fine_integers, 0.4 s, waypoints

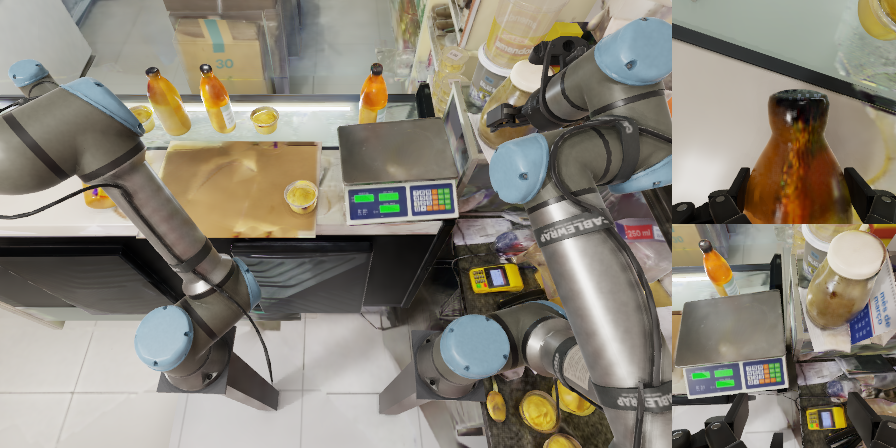R 371 -376 424, 50 -2 -87, -1 -100 2, 88. L 569 713 71, 4 2 -100, 34 -94 0, 84. Camera -170 -32 956, 51 1 -86, 2 -100 1
37087,-37605,42417,30174,-91,8058,8759,56865,71348,7124,-30845,-5455,-733,8378

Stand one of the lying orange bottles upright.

37088,-37605,42418,30174,-91,8058,8760,57730,71714,11315,-29959,-5312,-5165,4447
